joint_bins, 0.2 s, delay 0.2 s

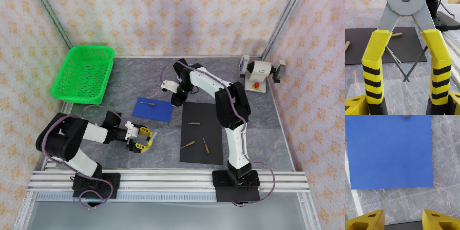R joints 29 120 97 -54 -18 -44, 374 -48 82, 3 36 -93, 96 -27 -8, 30. L joints -15 91 19 17 76 55, 161 82 81, -17 -96 -20, -99 17 1, 60. Camera -187 -30 928, 49 0 -87, -2 -100 -1

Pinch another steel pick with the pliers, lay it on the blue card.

136 83 72 145 146 170 83 128 128 128 128 128 128 162
